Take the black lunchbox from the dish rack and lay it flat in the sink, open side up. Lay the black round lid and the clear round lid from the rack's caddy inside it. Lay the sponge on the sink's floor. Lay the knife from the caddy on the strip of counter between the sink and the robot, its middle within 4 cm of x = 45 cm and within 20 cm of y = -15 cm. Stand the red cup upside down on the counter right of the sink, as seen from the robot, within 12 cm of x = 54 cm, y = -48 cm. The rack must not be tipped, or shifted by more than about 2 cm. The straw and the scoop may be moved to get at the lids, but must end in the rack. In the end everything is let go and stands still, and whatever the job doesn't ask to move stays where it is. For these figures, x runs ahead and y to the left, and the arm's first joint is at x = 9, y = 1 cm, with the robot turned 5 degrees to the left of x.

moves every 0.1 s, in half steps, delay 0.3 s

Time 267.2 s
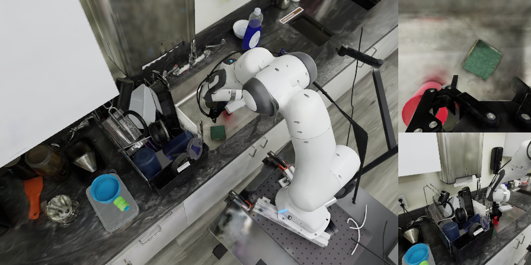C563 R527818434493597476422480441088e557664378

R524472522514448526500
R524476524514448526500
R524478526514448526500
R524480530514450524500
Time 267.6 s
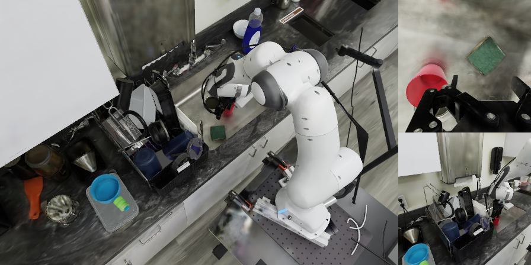C563 R529814439487597479441476423088e563662380

R522482534514450524500
R518486538514450526500
R516488542514448526500
R515494544514448526500
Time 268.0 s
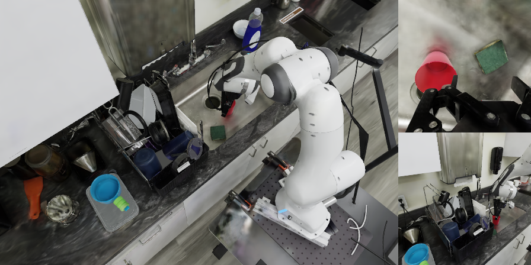C563 R533813443481596480465474410088e570661383

R515500544512448526500
R515506544510448526500
R515508544508446526500
R515510546508446526500
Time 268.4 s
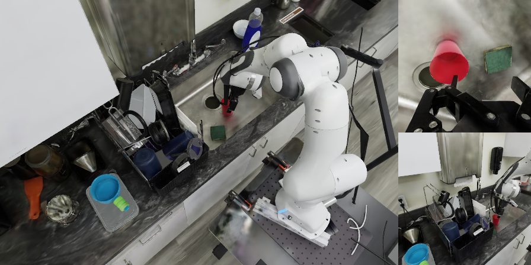C563 R536811449474595482490479403088e577662385

R515508548510446526500
R513508548510448526500
R513508546508452526500
R508506536506462520500
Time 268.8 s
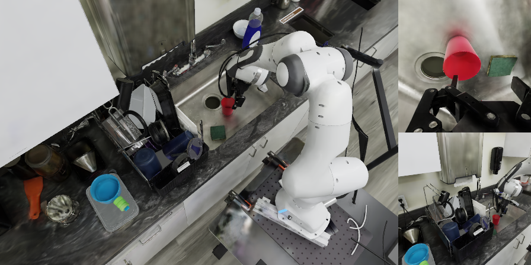C563 R539811454468593479516484403088e583665390

R506506532506466518500
R504504526506468516500
R502502524504470516500
R504502522504474514500
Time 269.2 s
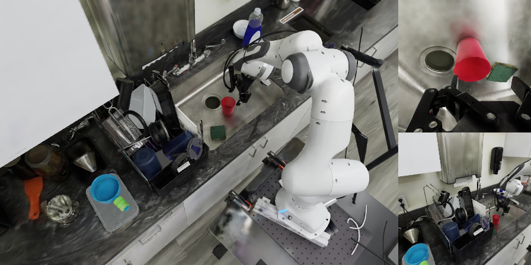C563 R542812460463590476536490407088e588670394

R506502522504476514500
R506502522504476514500
R506502520504476514500
R504500516502482510500
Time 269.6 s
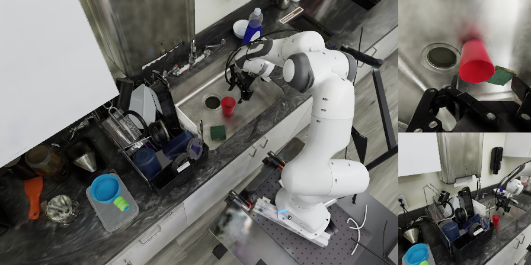C563 R543813463461589474548495412088e591674396

R500500510500488508500
R498498506500490506500
R498498504500492504500
R498498502500492504500
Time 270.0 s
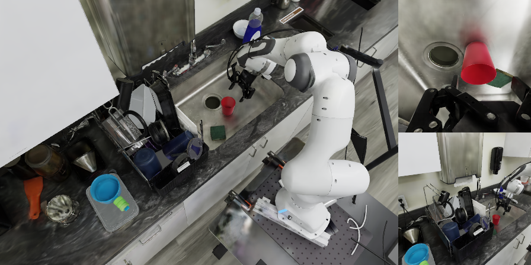C563 R544813465460587473554499416088e592676397

R500496502500494504500
R500498502500494504500
hold
hold
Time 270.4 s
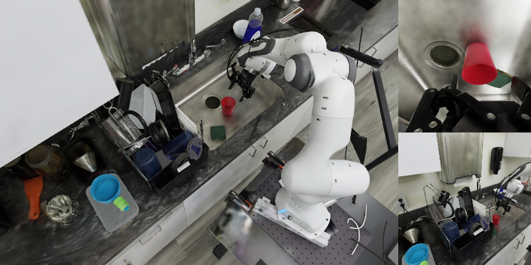C563 R544813466460587472556499417088e593677398

hold
hold
hold
hold
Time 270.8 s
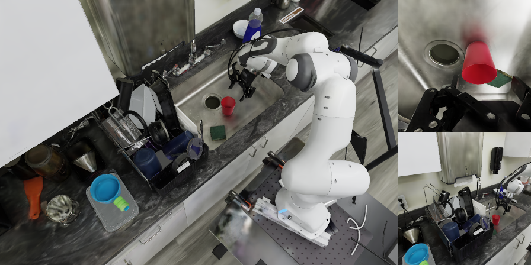C563 R544813466459587471557500418088e594678398

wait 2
R492516494
R484534488
R476550482
R472560484
R476550492
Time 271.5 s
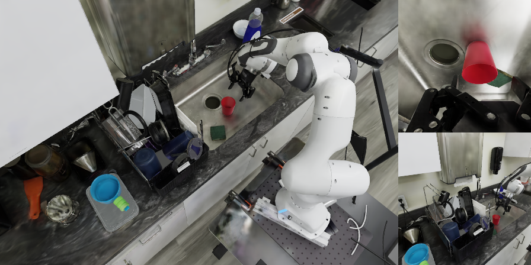C563 R543814465459586471558500418088e594678398

R478546498
R482538502506504498500
R484536504506504498500
R484532506506504498500
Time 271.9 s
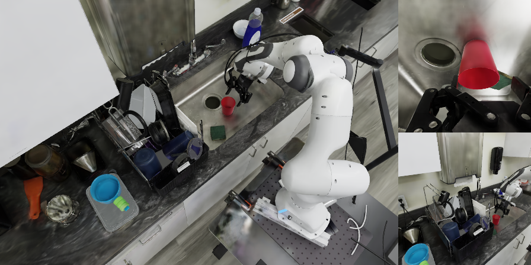C563 R540820461459586468559498419088e593682400

R486528506506504498500
R486526506506504498500
R486524506506504498500
R486524506504504500500
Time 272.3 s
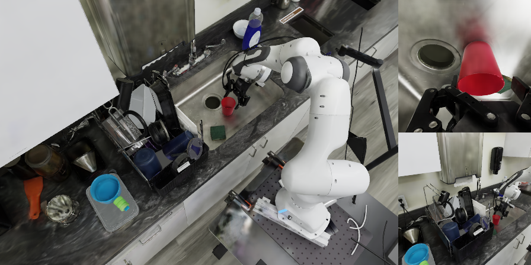C563 R538825460459586469559498419088e592684401

R488524506504504500500
R490520510506504500500
R492516510506504498500
R494512512506504498500
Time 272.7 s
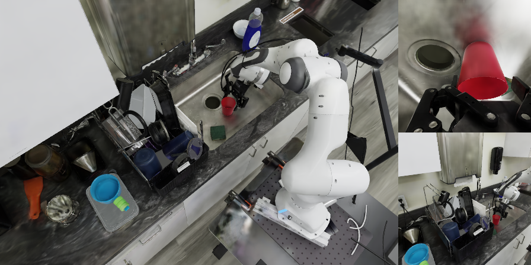C563 R537827459459586468559498419088e591686401

R494508510506504498500
R496508512506504498500
R496508510506504498500
R496506506
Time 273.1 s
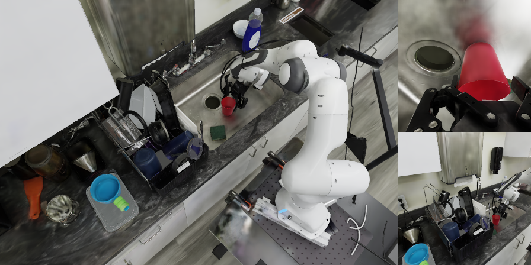C563 R537828459459586468559498419088e591687401

R498504502
hold
hold
R504500498
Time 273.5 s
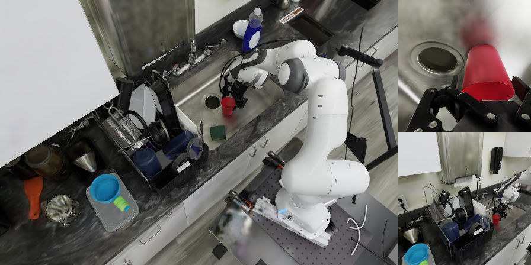C563 R536829461459587471558500419088e590687402

R504500496
R502498496
R500498496
R500498496
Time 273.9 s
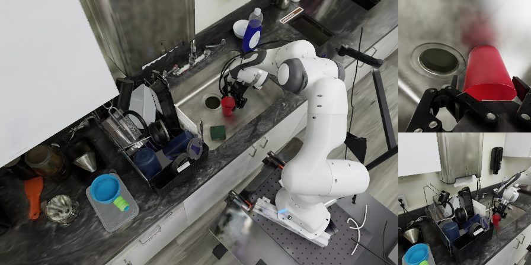C563 R536829461459587472557500418088e590688402

R500498496
R502496498
R502496498500500500460
R502496500500500500460
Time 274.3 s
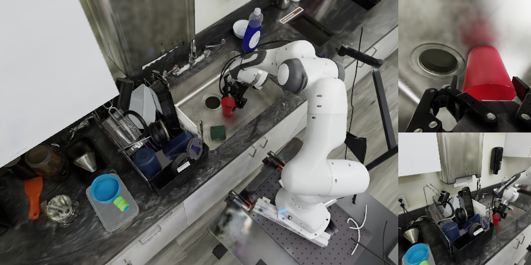C563 R536830461459587471557500418088e590688402

R502496500500500500460
R500496500500500500460
R500496498500500500460
R500496498500500500460
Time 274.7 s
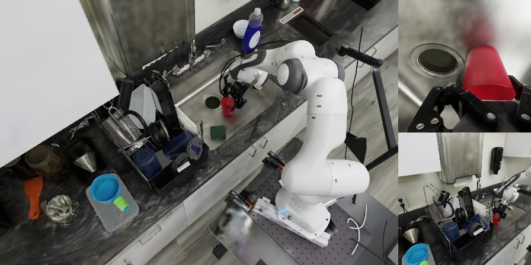C563 R536830461459587471557500418075e590688402

R500496498500500500460
hold
hold
hold
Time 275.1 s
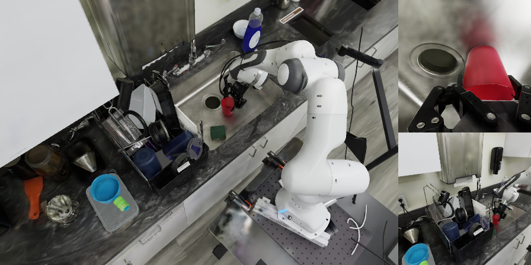C563 R536830460459587471557500418074e590687402

hold
hold
hold
hold
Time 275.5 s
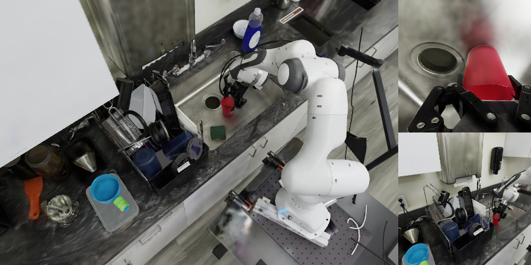C563 R536829460459587471557500418074e590686401

hold
R508452498506500486490
R516404494514502474490
R522360488522504460490
R526332478525502452490
R532322468527502448490
R536324464527504446490
R548346461527504446490
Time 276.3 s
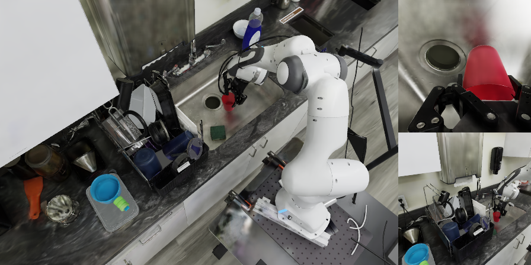C563 R537819462467592479555500417074e586676396

R556366459529506448490
R567400455529506448490
R573426453529506450490
R579456451529504450490
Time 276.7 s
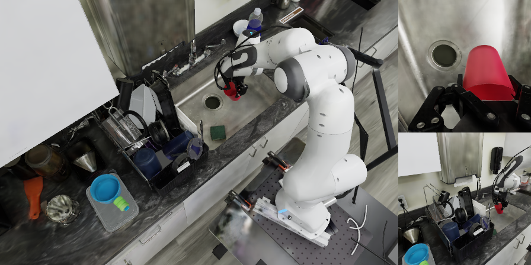C563 R540793459492599492553497415074e578655378

R581474451529504450490
R583492451531504452490
R583500451531504452490
R560502469524502466490
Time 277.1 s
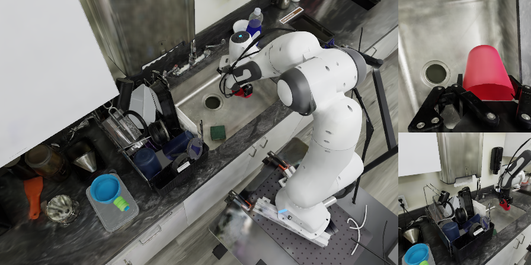C563 R551782452518598505550495413074e575644364

R560502471524502468490
R566500473526502464490
R556496483522500470490
R562494477522502464490
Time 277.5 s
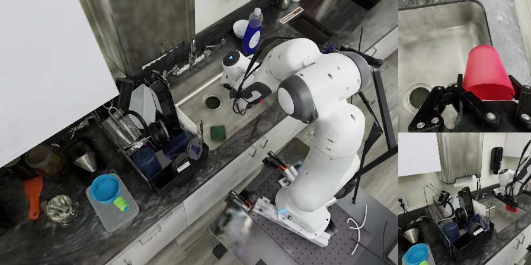C563 R562783444539591515546495412074e574641358

R570490477524502458490
R558486489522502464490
R554490491522500466490
R556492495524500464490
